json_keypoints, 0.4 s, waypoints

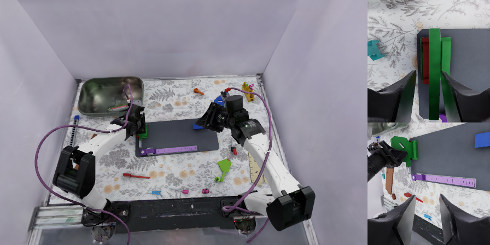R 315 -125 235, 57 55 -61, 0 -74 -67, 38. L 385 178 71, 59 6 -81, 5 -100 -4, 37. Camera -81 -27 966, 48 -3 -88, -4 -100 1
{"right": {"points": [246.1, -191.1, 308.2, 314.4, -103.5, 254.3, 314.6, -146.7, 215.6]}, "left": {"points": [314.9, 170.6, 167.5, 386.7, 149.3, 69.4, 383.8, 206.6, 71.7]}}

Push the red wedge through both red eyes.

{"right": {"points": [245.9, -191.1, 308.1, 314.2, -103.3, 254.3, 314.4, -147.0, 215.2]}, "left": {"points": [313.4, 164.9, 191.9, 391.2, 141.2, 98.9, 388.1, 199.3, 99.7]}}
